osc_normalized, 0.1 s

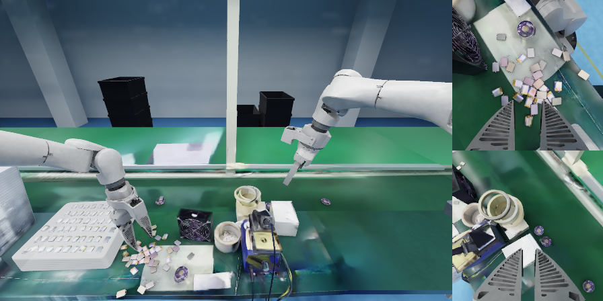R 470 -220 218, 15 22 -96, 82 -57 0, 23. L 325 335 50, -8 -16 -98, -84 54 -2, 52. Base. Camera -123 27 652, 89 0 -46, 0 -100 0

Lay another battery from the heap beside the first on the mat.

[0.000, 0.000, 0.000, 0.000, 0.000, 0.000, 0.61, 0.011, 0.025, -0.004, 0.017, -0.005, -0.022, 0.10, 0.000, 0.000, 0.000]
